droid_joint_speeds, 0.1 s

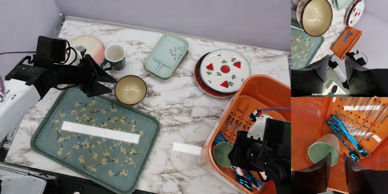R joints 3 71 59 -56 -2 3, 240 -278 137, 36 6 -93, 3 -100 -6, 32. L joints -2 92 73 -34 42 -61, 371 163 199, 43 -67 -61, 50 -39 77, 43. Camera 141 -10 751, 35 8 -93, 21 -98 -1

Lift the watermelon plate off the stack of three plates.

[0.34, 0.50, 1.26, -0.66, 0.27, 0.10, 0.63, 0.00, 0.00, 0.00, 0.00, 0.00, 0.00, 0.53]
